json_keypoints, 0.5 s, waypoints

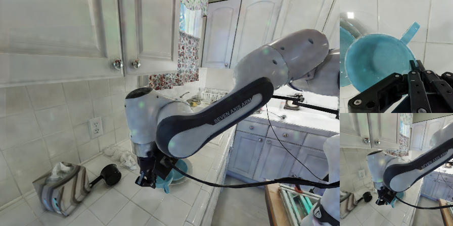R 608 222 118, -2 -14 -99, 7 99 -14, 4. Camera 409 541 529, 39 -86 -34, -91 -42 4
{"arm": {"points": [610.5, 238.8, 237.1, 607.1, 209.8, 120.1, 608.9, 233.6, 116.6]}}

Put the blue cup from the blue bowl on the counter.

{"arm": {"points": [626.2, 302.3, 189.8, 622.4, 274.0, 72.8, 624.1, 294.2, 69.7]}}
